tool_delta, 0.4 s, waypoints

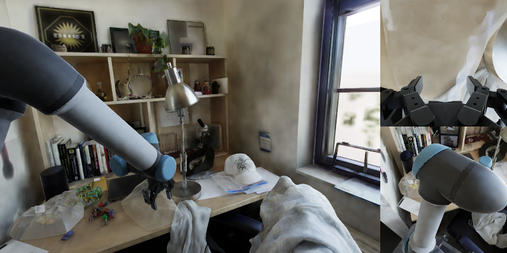R -145 452 707, 10 99 8, 69 -13 71, 70. Camera 518, -1 19 98, 100 6 0

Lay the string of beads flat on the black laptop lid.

R499507447500500500501
